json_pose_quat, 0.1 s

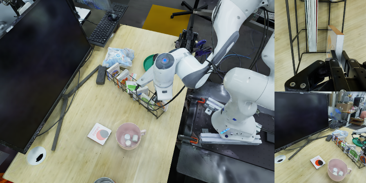R 349 -3 107, -4 -11 -99, -42 -90 12, 14. Camera 319 494 972, 17 -49 -85, -95 -32 0
{"arm": {"position": [0.349, -0.003, 0.107], "rotation": [0.060, 0.974, -0.217, -0.009], "gripper": 0.014}}

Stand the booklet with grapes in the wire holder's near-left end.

{"arm": {"position": [0.345, -0.006, 0.107], "rotation": [0.062, 0.975, -0.213, -0.015], "gripper": 0.029}}
